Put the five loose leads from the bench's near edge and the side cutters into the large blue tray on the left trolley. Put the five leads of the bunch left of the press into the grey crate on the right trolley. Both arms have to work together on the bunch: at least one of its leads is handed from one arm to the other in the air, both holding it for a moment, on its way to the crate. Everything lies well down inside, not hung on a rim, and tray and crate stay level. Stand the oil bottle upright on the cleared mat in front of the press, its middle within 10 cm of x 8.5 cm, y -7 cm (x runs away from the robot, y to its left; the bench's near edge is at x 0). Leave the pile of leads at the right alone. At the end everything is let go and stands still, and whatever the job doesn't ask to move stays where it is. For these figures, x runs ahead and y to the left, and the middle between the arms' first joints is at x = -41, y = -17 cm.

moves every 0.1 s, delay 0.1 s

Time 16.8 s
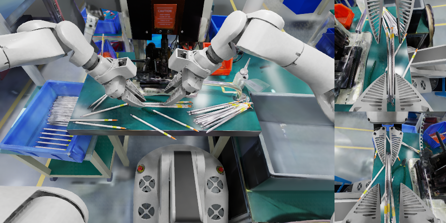C554 R497637362447585508502491600050e602593317 L475645365550586507499508400018e405538284

R501496505
R500498502
hold
hold
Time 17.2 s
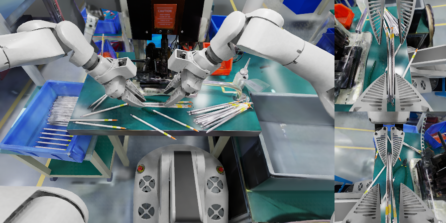C554 R497637363447585508501491600050e602592317 L475645365550586507499508400018e405538284

R493510502
R487521502
R485527500
R485525499
R488520499e493504502
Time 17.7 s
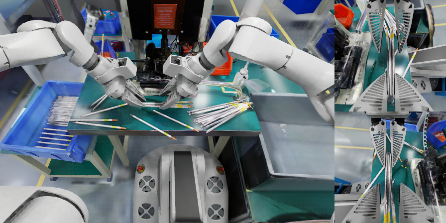C554 R492643364447585509502490600050e599595318 L475645365550586507499508400018e405538284

R491516500e495500502
R495505502500500500460
R497501500499500500460
R499500499499500500470
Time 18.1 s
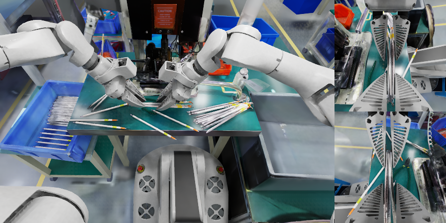C554 R489649364448585508502491600027e598596318 L475645365550586507499508400018e405538284

R500500500500500500477
R500500500500500500478
R500500500500500500478
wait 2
L501500500500500500528
L501500500500500500528
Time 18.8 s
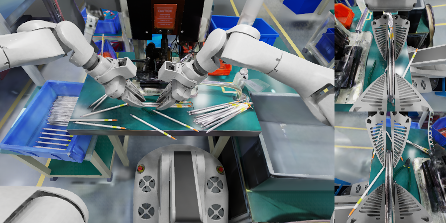C554 R489649364448585508502492600023e597596318 L475645365550586507499508400020e405538284

L501500500500500500524
hold
hold
hold
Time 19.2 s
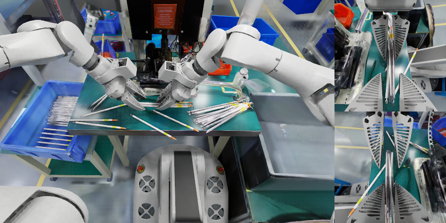C554 R489649364448585508502492600022e598596317 L475646365550586507499508400045e405538284

hold
R514499499 L498495501
R527498498 L497490501
R535497498500501500490 L495484501
R536496498 L493481502
R536497497500502500490 L495487503
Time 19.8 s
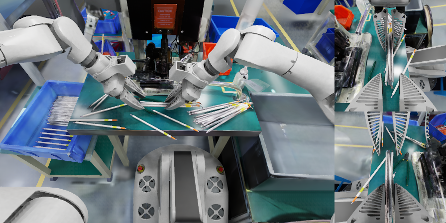C554 R500648363448585509502491600022e606596314 L474642364550587506498508400045e405537283

R535497498 L497494503
R535499496 L498498502
R536499497499501500490 L498498502
R537499499 L498499502
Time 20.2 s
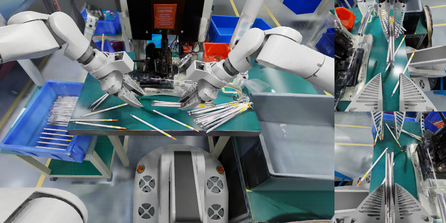C554 R513647362448585509504491600022e617594307 L473640364550586506498508400045e405536282

R537498499500502500490 L499499502
R537498499 L499503504502506504500
R537498498500502500490 L498507506503513509500
R537499498 L499512507502517512500
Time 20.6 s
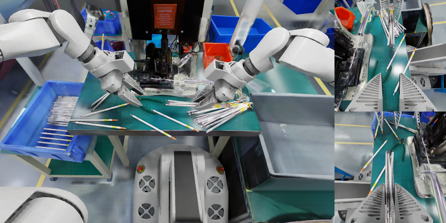C554 R528646361448585510506491599022e627592299 L473640366547588506494510401045e407535284

R536499498500502500490 L499514507502517512500
R536499499 L499515506502517512495
R537499498500503500490 L499513506502517512495
R537500498500504500490 L499513506502517512494
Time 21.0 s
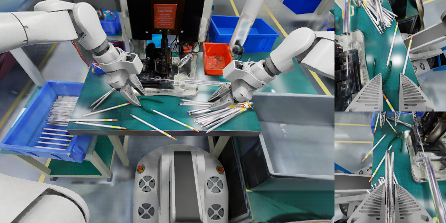C554 R540645361448585511508491599022e634591291 L472644368535594500473510404043e415532293

R536500497499504500490 L499513506503516512500
R536500497499504500490 L499514507503517512500
R537499498500505500490 L500513507502517512500e533494518
R537500499500506500490 L500516506502517512500e535496518
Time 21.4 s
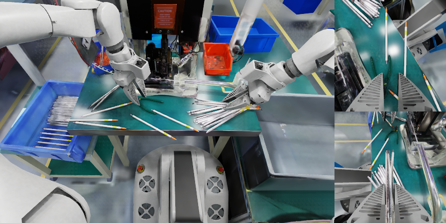C554 R554644360449585514513491599022e639589281 L471648372518598499451508413037e425530300

R536500497499506500490 L500517508503517512500
R536500497499506500490 L500523506502514509494
R536500498499507501490 L500528504501511507494
R537504496499508501490 L500519501500506504500
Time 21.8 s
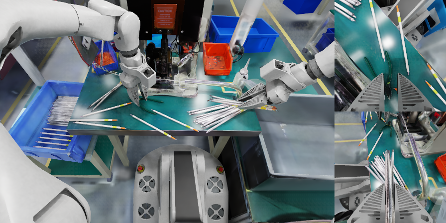C554 R570641361451585520522489597022e643588271 L471656375502600500432501427032e437530306

R541519489495509500490e501526478 L501508499
R548524485494511500490e500526474 L500502500e509496500
R552523485494513500490e500521471 Le510495500
R555523485493514501490e500522471 L502498501
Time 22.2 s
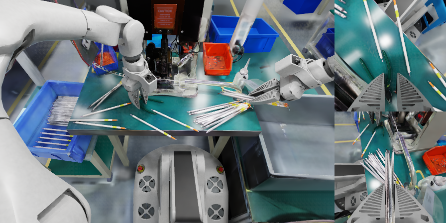C554 R580638363452584527529486595022e643593266 L470660375499600499430499429030e440531308

R557523485493515501490e499524474 L502499501
R554524485493514501490e499523476
R547525485493513502490e500515478
R538519489495511501490
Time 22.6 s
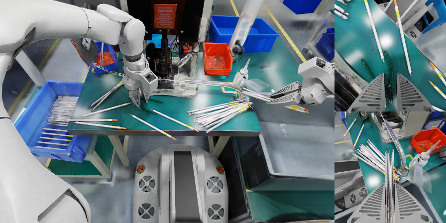C554 R599640361456584532544489589022e643599259 L471659375500600500429500429030e441530308

R536515491496509500490 Le508496499
R535511493497509501490 Le508495499
R536511494497509501490 L502498501
R536509495498509500490
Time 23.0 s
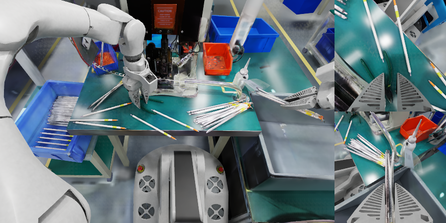C554 R613642360460584536556491582022e643600253 L471659375499600500429499430030e443530308

R536508495498509500490
R535508495498509501490
R536509496497510501490
R535511497497510501490
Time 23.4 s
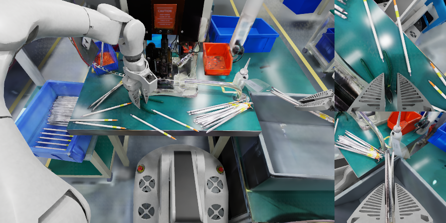C554 R627643359464584540566492575022e643600250 L471660375499600500429499430030e443530308

R534512498498510501490 Le507496499
R521508499499507501490 Le507496499
R518510500498507501490 L501498501
R519512500498507502490e501495498
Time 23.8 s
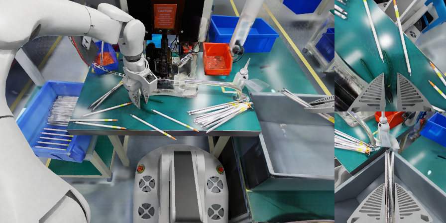C554 R637646359468585542573494568022e643601249 L471660375499600500429499430030e445529308

R518511500498507502490e501495498
R513511498498504501490
R509509499498503501490
R508509499499503501490
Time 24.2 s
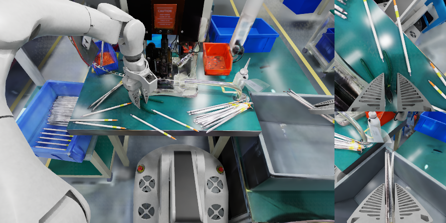C554 R644650359469585543579497561022e644599248 L471659375499600500429499430030e445529308

R507507500499503501490
R506506500499503501490
R505504501
R504503500500502501490
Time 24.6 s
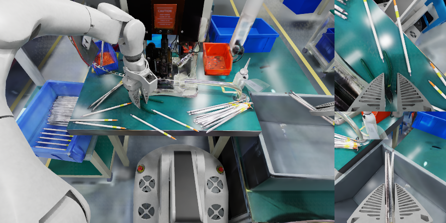C554 R646652359470585543581499559022e644599249 L471659375499600500429500430030e445529308

R504503500
R504504500499502501490
R504503501
R503501501
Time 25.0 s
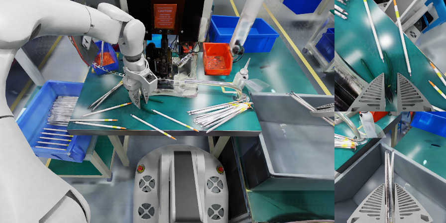C554 R648654359470585543582500557022e644599249 L471659375500600500429500430030e445529308

hold
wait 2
L500502500
L500504500
L500506499
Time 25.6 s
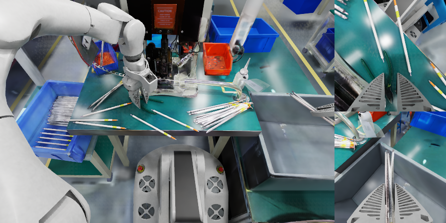C554 R649654359471585543583500556022e644599249 L471660375500600500429500430030e445529308

L499505499
L498505499
L498507499
L498508499
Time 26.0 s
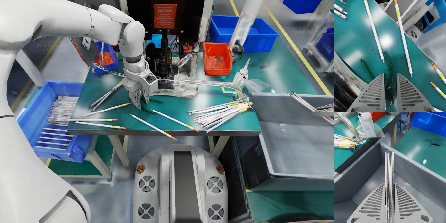C554 R649654359470585543583500556022e644599249 L471661375500600500429500429030e445529308

L498506499
L497505499
L497505499
L497506499
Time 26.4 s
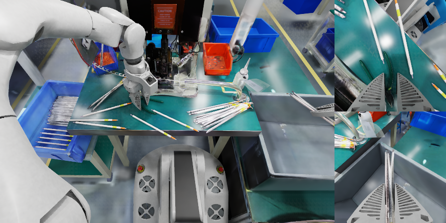C554 R649654359470585543583500556022e644599249 L471662375500600500429500430030e445530309

L497506500
L497506500
L498505500
L497505500
